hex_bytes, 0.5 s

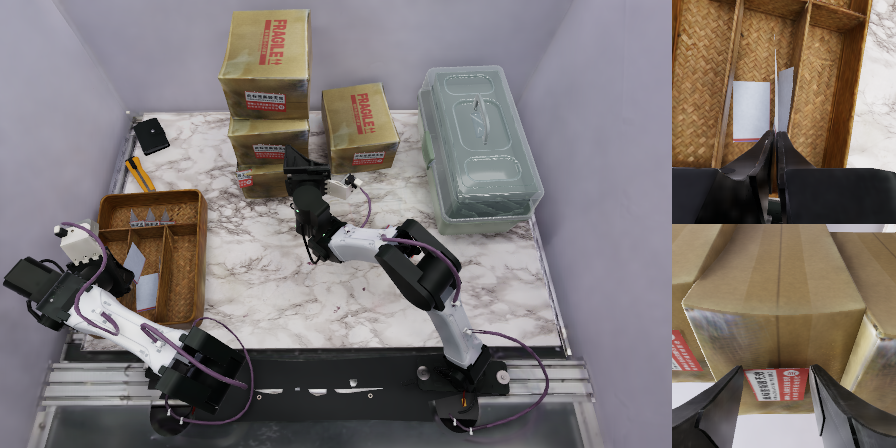R -94 790 582, -3 -1 100, 2 100 1, 52. L -437 823 304, -5 67 74, 95 -20 25, 0. Camera 982, 1 89 46, 100 -1 0

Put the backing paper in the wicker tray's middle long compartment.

80080080080080080072161676399D8137FC814FFF
